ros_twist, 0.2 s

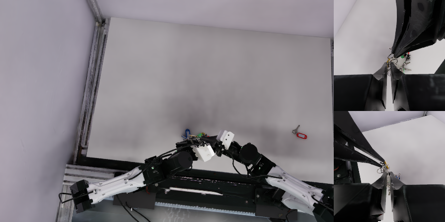R 194 49 204, 37 92 -13, 93 -37 -1, 1. L 183 86 215, 68 -59 -44, -74 -56 -38, 3. Camera 11 173 1369, 23 3 -97, 11 -99 0

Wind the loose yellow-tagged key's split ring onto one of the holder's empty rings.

right_twist: {linear: {x: 0.000, y: 0.000, z: 0.000}, angular: {x: 0.00, y: 0.00, z: 0.00}}
right_gripper: {position: 0.000}
left_twist: {linear: {x: -0.005, y: -0.004, z: 0.000}, angular: {x: 0.01, y: -0.02, z: -0.03}}
left_gripper: {position: 0.000}
